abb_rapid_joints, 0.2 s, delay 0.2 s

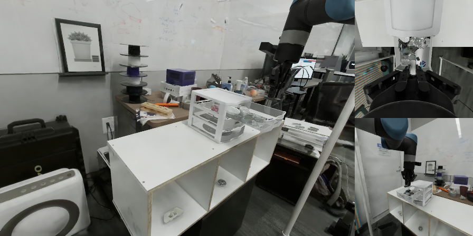R joints -209 -85 99 -99 -83 -31, 516 -94 524, -1 16 -99, 3 -99 -16, 17. Camera 266 533 653, 71 -59 -39, -61 -79 8
MoveAbsJ [-208.8,-84.9,99.0,-99.3,-82.5,-30.8], vmax, fine, tool0;
g_MoveTo 16.6;

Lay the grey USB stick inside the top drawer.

MoveAbsJ [-209.2,-87.2,112.0,-109.9,-82.6,-31.1], vmax, fine, tool0;
g_MoveTo 0.4;
